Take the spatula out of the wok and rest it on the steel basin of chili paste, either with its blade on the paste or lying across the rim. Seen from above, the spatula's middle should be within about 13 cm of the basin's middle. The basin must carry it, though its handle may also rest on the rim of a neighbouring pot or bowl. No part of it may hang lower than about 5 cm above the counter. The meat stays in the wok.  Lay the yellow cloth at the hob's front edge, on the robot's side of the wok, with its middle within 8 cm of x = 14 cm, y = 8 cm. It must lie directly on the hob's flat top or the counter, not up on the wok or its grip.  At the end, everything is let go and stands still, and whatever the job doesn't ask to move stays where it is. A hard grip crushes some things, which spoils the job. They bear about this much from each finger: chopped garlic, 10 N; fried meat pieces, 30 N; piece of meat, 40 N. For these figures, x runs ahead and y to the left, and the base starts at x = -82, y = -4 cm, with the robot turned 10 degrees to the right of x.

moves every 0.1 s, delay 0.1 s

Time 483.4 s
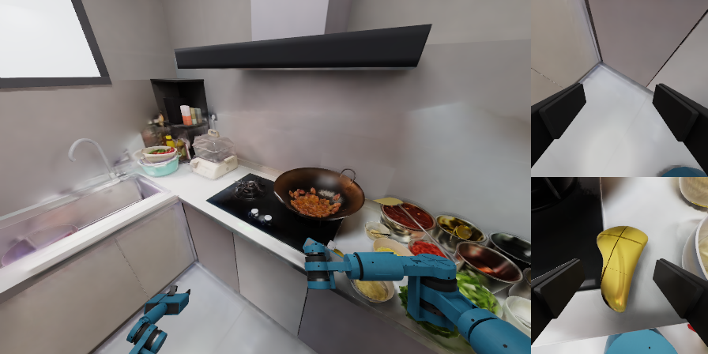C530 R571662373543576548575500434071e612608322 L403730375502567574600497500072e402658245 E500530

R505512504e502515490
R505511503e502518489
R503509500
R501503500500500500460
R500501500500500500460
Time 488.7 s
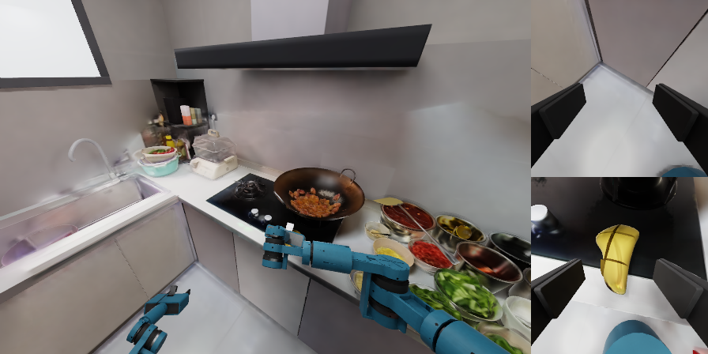C530 R532656393526576560592499461071e582606321 L403730375502567574600497500072e402658245 E500530

R496489492
R497488494
R497488494
R497487494
R496487494
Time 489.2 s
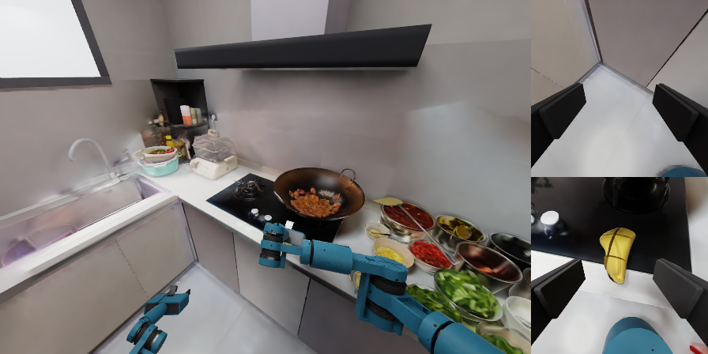C530 R530650389526576559592499461071e580607320 L403730375502567574600497500072e402658245 E500530

R496488494e494503497
R498493497e495504496
R499499498
hold
hold
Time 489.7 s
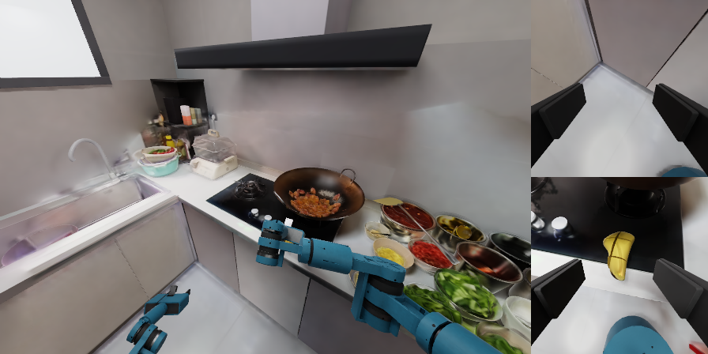C530 R529646387526576560592500461071e579607320 L403730375502567574600497500072e402658245 E500530

hold
hold
hold
hold
hold
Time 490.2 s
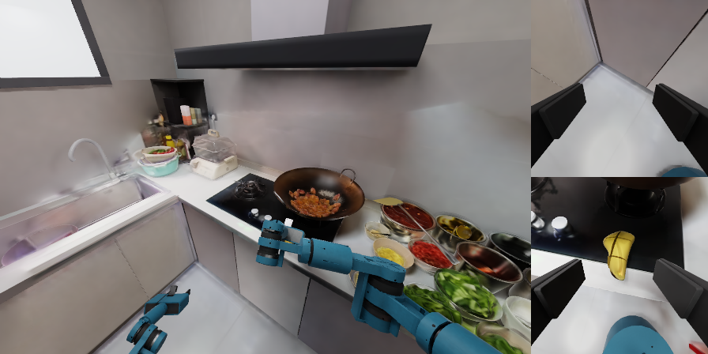C530 R529646387526576560592500461071e579607320 L403730375502567574600497500072e402658245 E500530

hold
hold
hold
hold
hold
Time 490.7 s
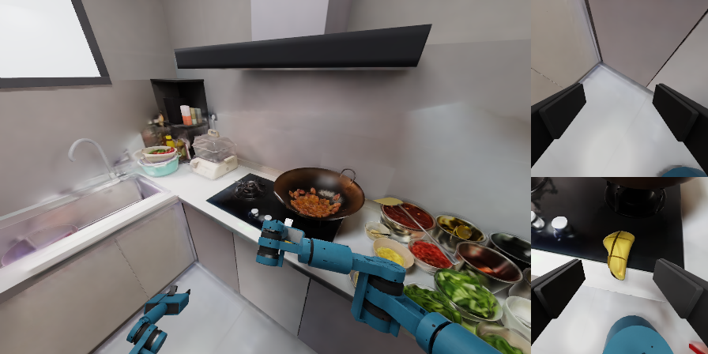C530 R529646387526576560592500461071e579607320 L403730375502567574600497500072e402658245 E500530

done
